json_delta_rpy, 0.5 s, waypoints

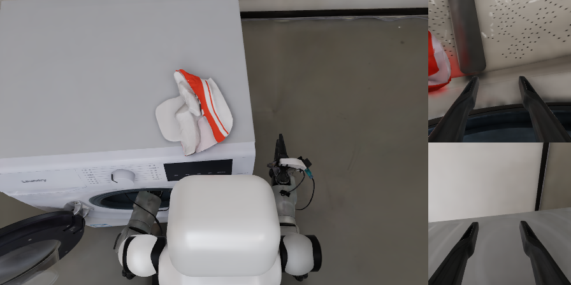R 366 -208 490, 99 -6 -10, -10 6 -99, 41. L 296 96 465, 66 -73 -15, -15 -33 93, 41. Camera -37 16 1610, 33 -1 -94, -1 -100 0

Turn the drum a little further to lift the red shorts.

{"left": {"position": {"x": 1.6, "y": 1.4, "z": -8.6}, "rotation": {"roll": 3.4, "pitch": 1.4, "yaw": -0.5}}}
